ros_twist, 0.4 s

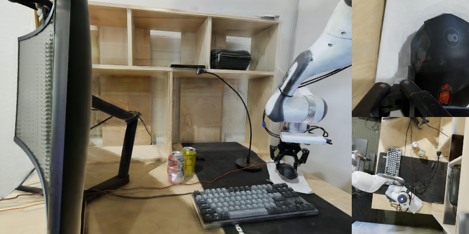R 625 -198 46, 2 -1 -100, 44 90 0, 61. Camera 18 385 363, 98 -16 -14, -16 -99 2

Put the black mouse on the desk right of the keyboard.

twist: {linear: {x: 0.000, y: 0.000, z: -0.001}, angular: {x: 0.00, y: 0.00, z: 0.00}}
gripper: {position: 0.045}
